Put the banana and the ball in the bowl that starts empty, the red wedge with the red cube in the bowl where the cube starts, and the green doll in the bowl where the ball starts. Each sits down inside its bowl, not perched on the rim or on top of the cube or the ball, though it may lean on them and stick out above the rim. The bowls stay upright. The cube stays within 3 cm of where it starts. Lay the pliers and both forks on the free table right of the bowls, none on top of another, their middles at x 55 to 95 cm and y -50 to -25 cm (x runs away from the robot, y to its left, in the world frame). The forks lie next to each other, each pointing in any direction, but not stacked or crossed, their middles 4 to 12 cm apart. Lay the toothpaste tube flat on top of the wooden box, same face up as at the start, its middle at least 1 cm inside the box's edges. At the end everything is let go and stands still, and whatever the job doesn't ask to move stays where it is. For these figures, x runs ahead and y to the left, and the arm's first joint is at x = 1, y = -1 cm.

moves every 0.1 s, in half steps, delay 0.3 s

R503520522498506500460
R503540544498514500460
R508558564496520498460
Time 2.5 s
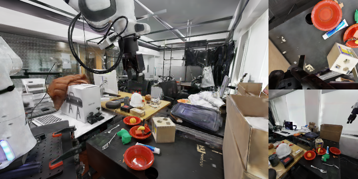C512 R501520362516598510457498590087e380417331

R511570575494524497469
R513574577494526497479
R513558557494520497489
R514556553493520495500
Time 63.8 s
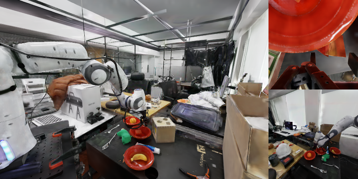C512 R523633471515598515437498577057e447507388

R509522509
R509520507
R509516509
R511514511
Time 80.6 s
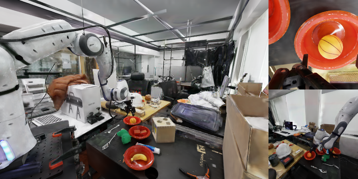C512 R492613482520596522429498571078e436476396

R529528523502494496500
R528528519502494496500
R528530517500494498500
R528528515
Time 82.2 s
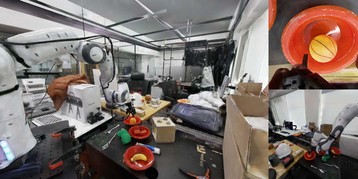C512 R493620487517596523424498565078e438485397

R501494506
R496496502
R496498498
R498498496
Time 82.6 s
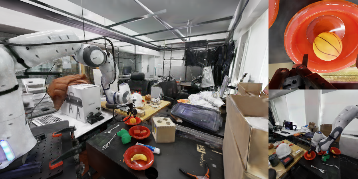C512 R495621488518595524424498565078e439487397

R498498496
R498498496
R498498496
R498498496
R498498496
R498498496
R498498496
R498498496
R498498496
R498498496
R500498496
R500498496
R502496496
R502496498
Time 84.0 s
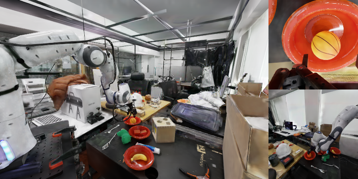C512 R495621489518595524424498565078e439487397

R500496498
hold
hold
hold
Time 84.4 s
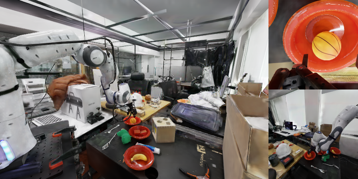C512 R495620489518595524424498565078e439487397

hold
hold
hold
R505516507
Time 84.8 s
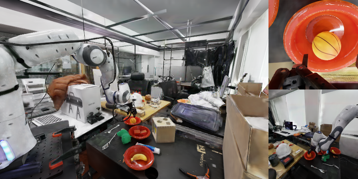C512 R495620488518595523424499565078e439487397

R509534511
R514552518502500500500
R519566524
R521566528
R522564530
R522558530
R521548528
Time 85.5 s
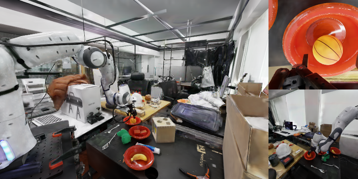C512 R495624488518596523424499565078e439490397

R519542526
R517538524
R517534522
R515532520
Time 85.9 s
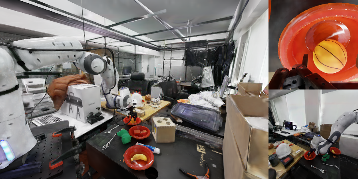C512 R496630490518596523424499565078e439497398

R515530520
R512528519
R512526517
R510524517
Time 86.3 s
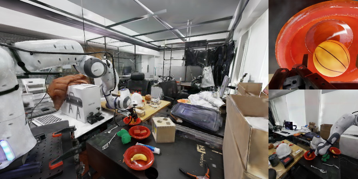C512 R497633491519595523424499565078e438501399

R510522515
R508520515
R508518513
R506518513
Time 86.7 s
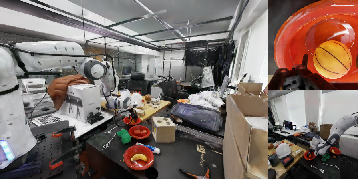C512 R498634491519595523424500565078e438504399

R505516511
R505516511
R508512513
R514504512
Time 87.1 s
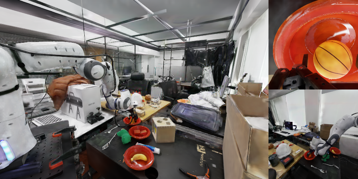C512 R498635492519595523424500565078e438505399

R515496510
R515492506
R510492503
R504494500
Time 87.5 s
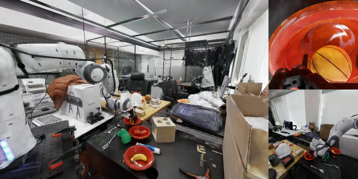C512 R497638492518596523424499565078e437508399

hold
R494500499
R494500499
R496500498
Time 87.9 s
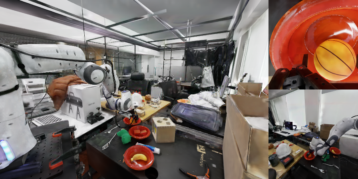C512 R499637493519595524424498565078e438509398

R496500497
R496500497
R496500497
R496500497
R498500498
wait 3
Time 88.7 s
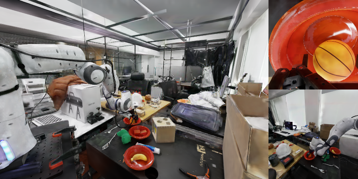C512 R499637493518595524424498565078e438509398

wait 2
R500496498500500500460
R500494498500500500460
R500494498500500500460
R500492498500500500460
R500494498500500500460
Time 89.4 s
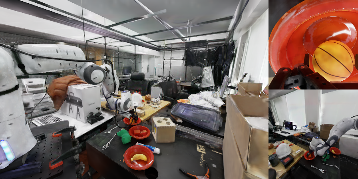C512 R498637493518595524424498565069e438509398

R500496498500500500460
R500496498500500500460
R500496498500500500460
R500496498
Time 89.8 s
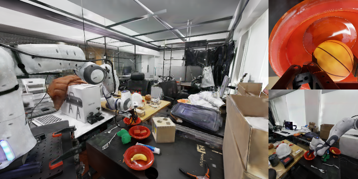C512 R498637493518595524424498565052e438509398

R502496498
R502496498
R502498498
hold
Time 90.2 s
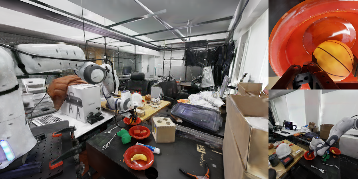C512 R498637493518595524424498565052e438508398

R504500500
R504500500
hold
hold
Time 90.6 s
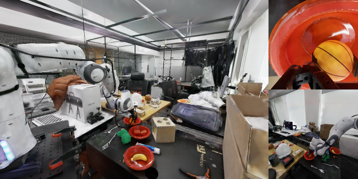C512 R498636493518595524424498565052e438508398

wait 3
R500480502
R500460502
R500424496498498500490
R499392488
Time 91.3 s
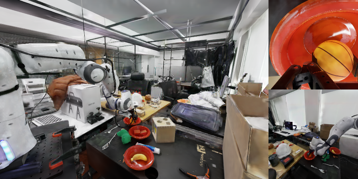C512 R498636493518595524424498565052e438507398

R498378450494496503490
R496376414491496505490
R491402388489494505490
R483426379489492505490
